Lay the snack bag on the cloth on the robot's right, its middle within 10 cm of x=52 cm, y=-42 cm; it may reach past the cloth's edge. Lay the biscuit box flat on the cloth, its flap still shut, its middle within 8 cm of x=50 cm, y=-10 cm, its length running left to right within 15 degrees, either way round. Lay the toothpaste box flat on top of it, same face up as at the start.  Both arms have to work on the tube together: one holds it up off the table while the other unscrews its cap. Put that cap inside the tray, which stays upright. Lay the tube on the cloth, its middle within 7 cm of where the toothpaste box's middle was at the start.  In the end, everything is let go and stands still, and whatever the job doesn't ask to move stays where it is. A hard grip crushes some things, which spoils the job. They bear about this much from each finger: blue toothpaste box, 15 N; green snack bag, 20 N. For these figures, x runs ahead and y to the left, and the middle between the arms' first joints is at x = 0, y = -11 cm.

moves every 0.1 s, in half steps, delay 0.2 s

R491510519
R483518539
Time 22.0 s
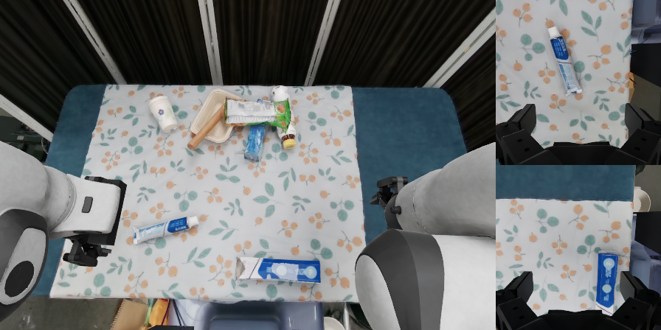C568 R556634271501600504497504400085e551552152 L431638272500600500495500400085e426552154

R465536575
R457544595498504500500
R451548608
R451548608
R451546608498502502500
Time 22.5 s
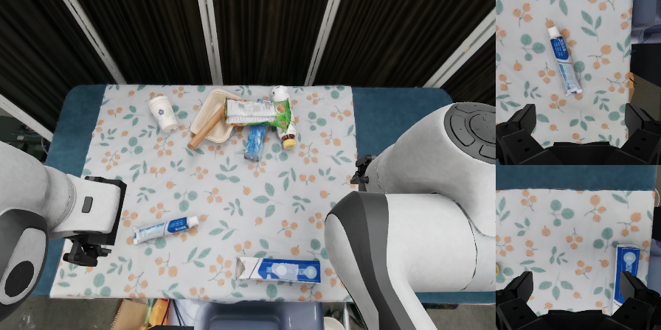C568 R549642285501600504496504400085e551547167 L431638272500600500495500400085e426552154

R451548608
R452548610498504500500
R452548610
R451548608498504500500
R452548610
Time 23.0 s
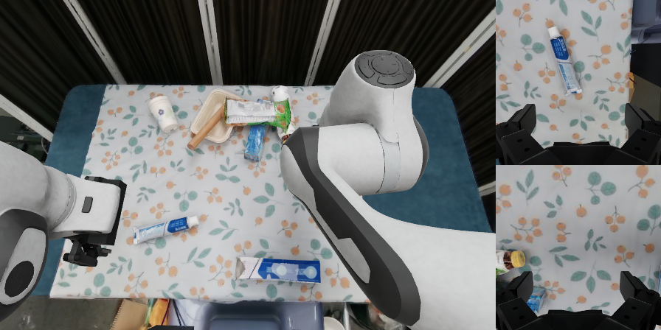C568 R536656315501600502494502400085e549547204 L431638272500600500495500400085e426552154

R454550610
R452548610500502498500
R452548610498504498500
R454548610
R456548609
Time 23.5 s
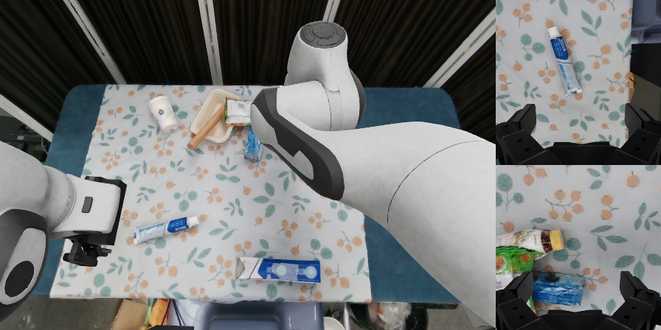C568 R524668339500600502492502400085e547558231 L431638272500600500495500400085e426552154

R454550610498502500500
R457554599
R462560593498504500500
R478556558
R490548529
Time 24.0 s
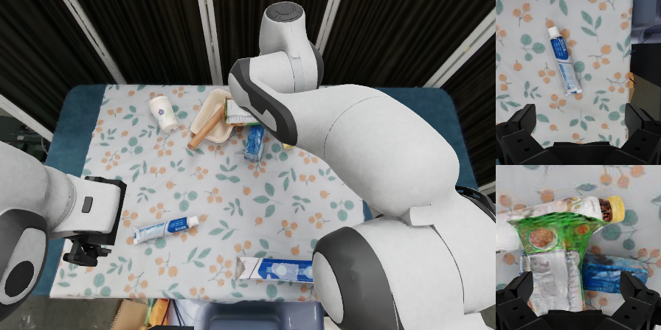C568 R512682365499600500490500400085e541581253 L431638272500600500495500400085e426552154

R500522506
R502504504
R502496504
hold
hold
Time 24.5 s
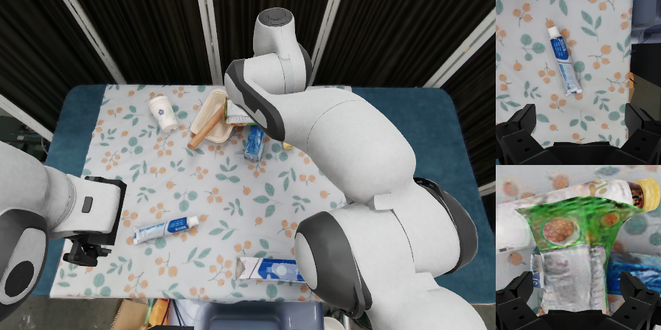C568 R510690371499600500489500401085e539592259 L431638272500600500495500400085e426552154

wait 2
R498520500
R496538502500498498500
R496546504
R498538504
R502524502
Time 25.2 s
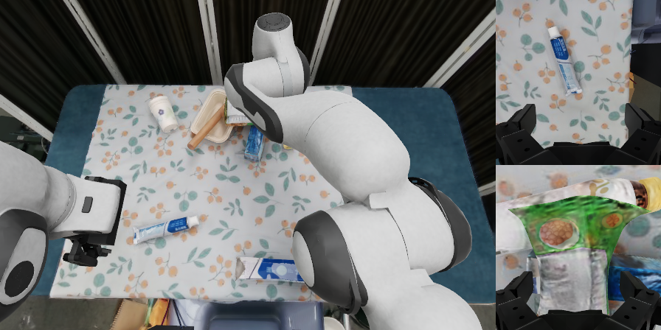C568 R510696371501600499490499400085e538595260 L431638272500600500495500400085e426552154

R502520502
R500514500500500502489
R498504502500500502489
R500496502500500502492
hold
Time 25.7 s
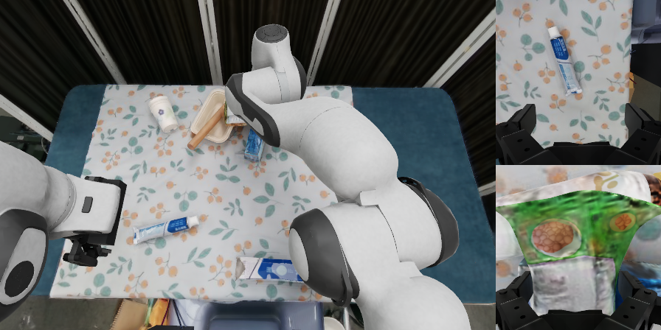C568 R510700371501600500490500401078e538598262 L431638272500600500495500400085e426552154

hold
hold
hold
hold
hold
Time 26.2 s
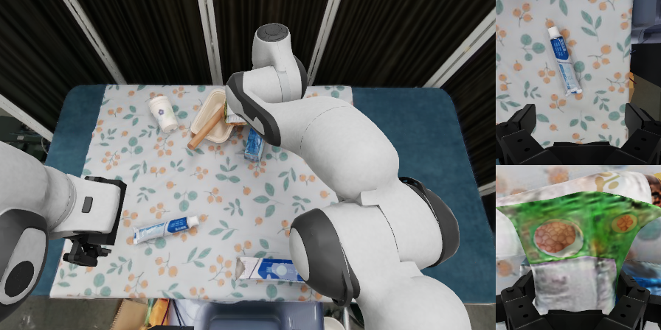C568 R510700371500600500490500401074e538597261 L431638272500600500495500400085e426552154

R498472500
R498446500
R500424498
R502426496
R502464496
R500492498
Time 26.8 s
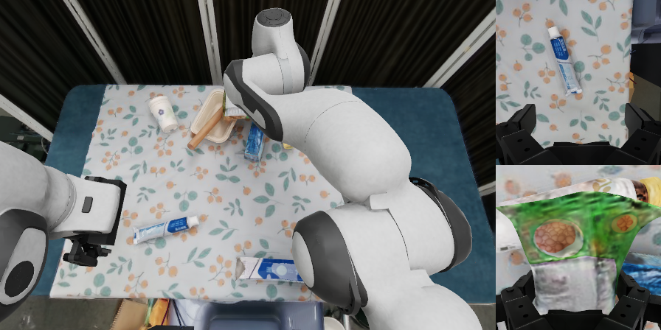C568 R510687371500600500490500400074e538593260 L431638272500600500495500400085e426552154

R500508498
hold
hold
hold
hold
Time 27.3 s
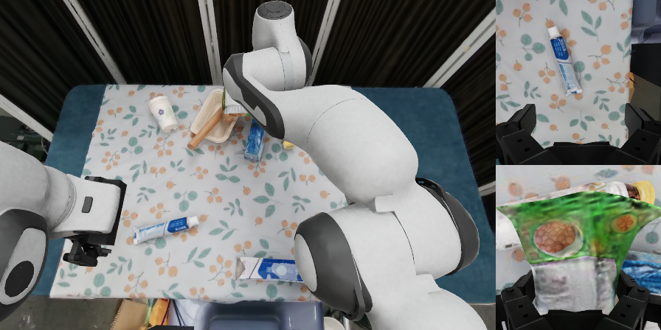C568 R510686371500600500490500400074e540589258 L431638272500600500495500400085e426552154

hold
R521500482
R540500465
R572500437
R587500422
R596502411
R598502411
R596508411
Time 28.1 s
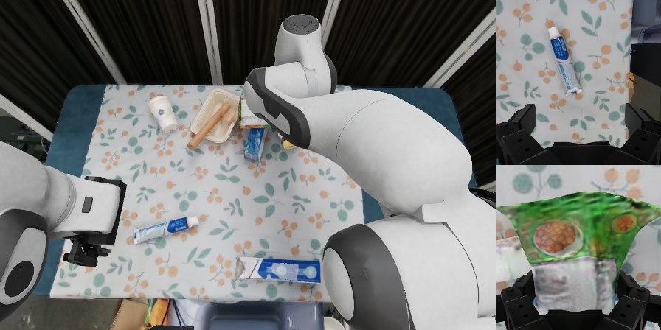C568 R527686356500600499490499401074e546575249 L431638272500600500495500400085e426552154

R596512411
R594520413
R592524415502500504500
R590536417503500508500
R590544417503500508500
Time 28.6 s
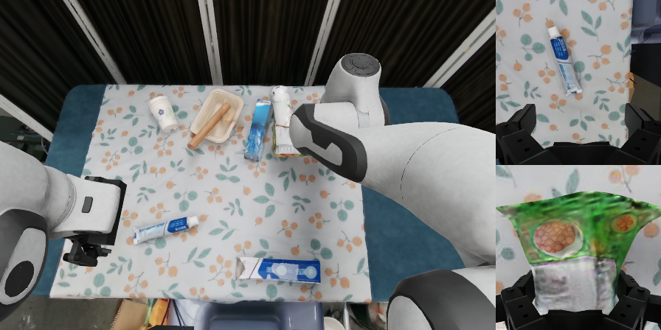C568 R550689336500600499490499401074e554562238 L431638272500600500495500400085e426552154

R579558428502500506500
R564568439502498506500
R530566470
R510562495
R493544509
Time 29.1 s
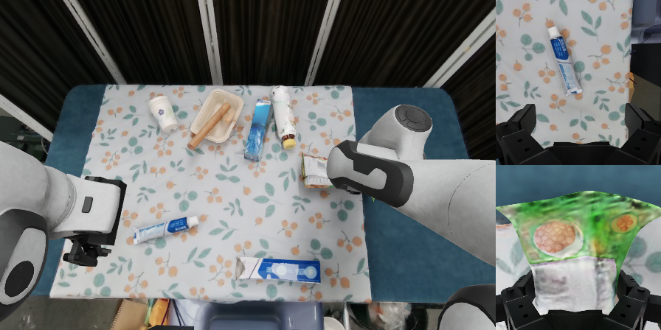C568 R572704317494600500490499400074e562561234 L431638272500600500495500400085e426552154

R496532506
R504514502500502500511
R504504502500502500511
R500500502500500500508
hold
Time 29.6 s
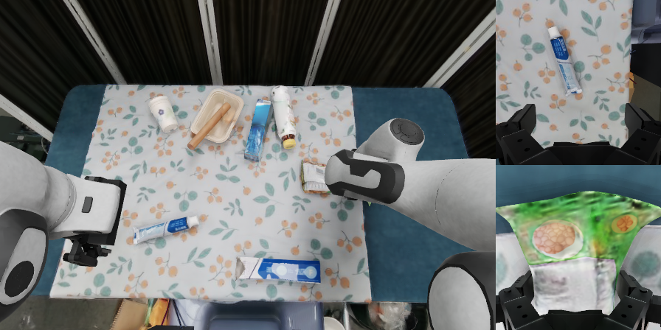C568 R571711318494600501490500400085e564564239 L431638272500600500495500400085e426552154

hold
hold
R500472500
R500442500
R490396505
R480378505
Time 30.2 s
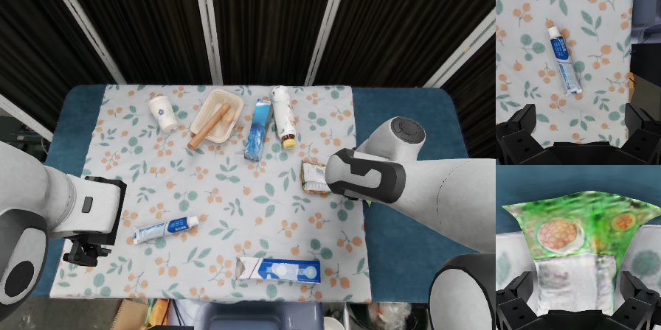C568 R571708318494600501490500400085e563563237 L431638272500600500495500400085e426552154

R452408525500476498487
R431446541502450498487
R404492563502438498490
R397504571500434498500
R393506578500432496500
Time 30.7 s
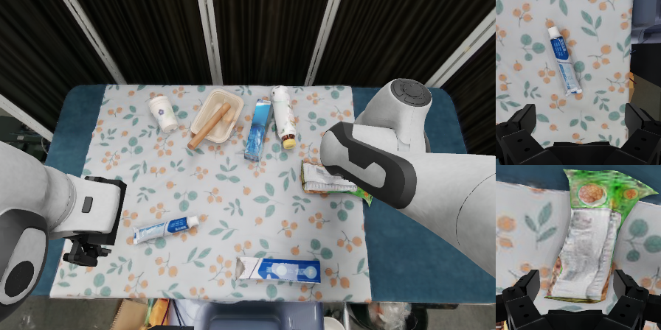C568 R556686326495600501521502402072e557557230 L431638272500600500495500400085e426552154

R391504580502432496500
R393504578502432496500
R393504578500434496500
R391504580500432496500
R391504580502430498500
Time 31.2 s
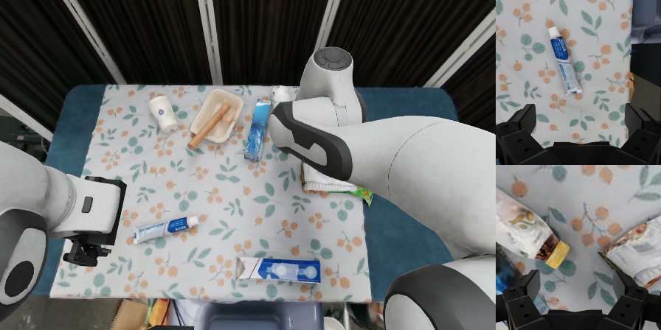C568 R530687343498600500571501430072e553566242 L431638272500600500495500400085e426552154

R410512566502440498500
R432518553500450498500
R462534535500472498500
R476544524500492500500
R495532508
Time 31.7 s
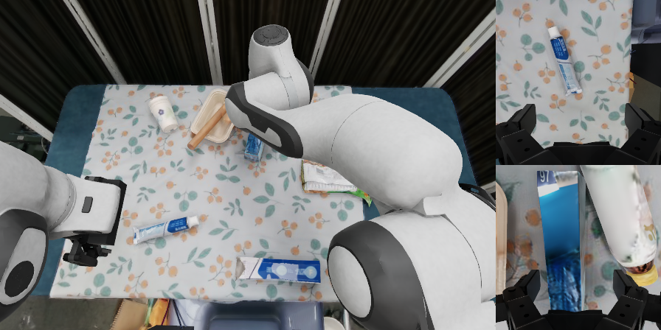C568 R505691360499600500597500478072e546582255 L431638272500600500495500400085e426552154

R500510506
R502494504
R502496500
hold
hold
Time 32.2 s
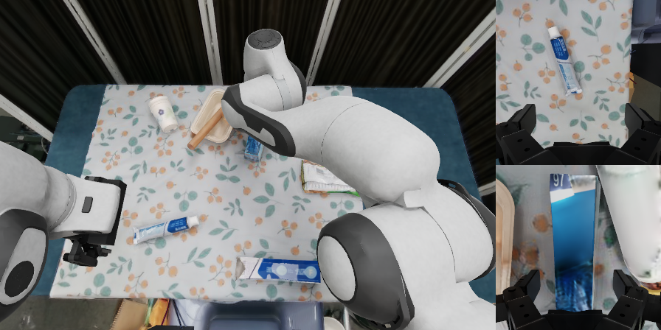C568 R505695361500600500597500478072e544587258 L431638272500600500495500400085e426552154

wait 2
R498522502
R498544504
R498558504
R498552504
R500532502
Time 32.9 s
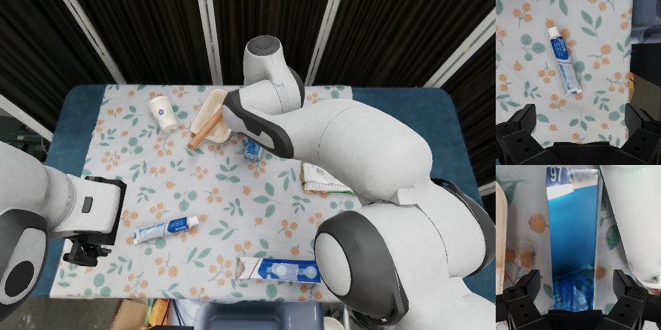C568 R504700361500600500597500478072e544589259 L431638272500600500495500400085e426552154

R498526502
R500514504500498498460
R500506504500498498460
R500496502500500500460
R500498500500500500460
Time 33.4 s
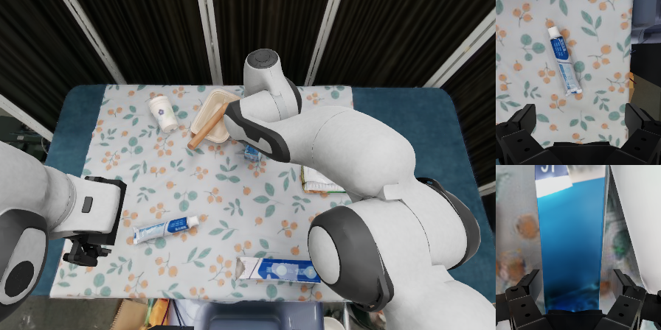C568 R504708361500600500598500478064e543594261 L431638272500600500495500400085e426552154

R500500498500500500460
R500500498500500500460
R500500498500500500460
R500480498
R500458500
